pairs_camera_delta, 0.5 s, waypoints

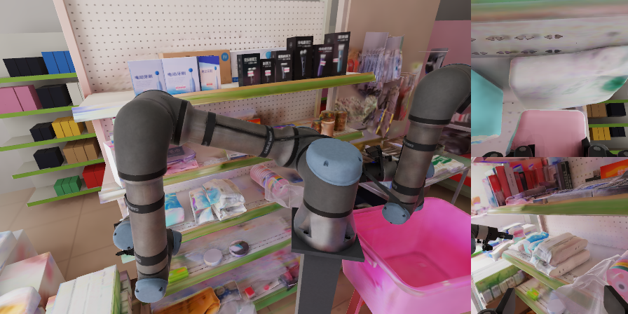R 383 71 920, -95 10 29, 26 -23 94, 85. L -406 254 953, -32 10 94, -92 18 -33, 39. Camera 146, -5 -90 -43

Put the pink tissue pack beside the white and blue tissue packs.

R: position x=+1 y=+0 z=+0 rotation rx=-0.3 ry=+0.2 rz=+0.1 grip=-1 | L: position x=-11 y=+2 z=+34 rotation rx=+0.1 ry=-0.1 rz=+0.2 grip=-39
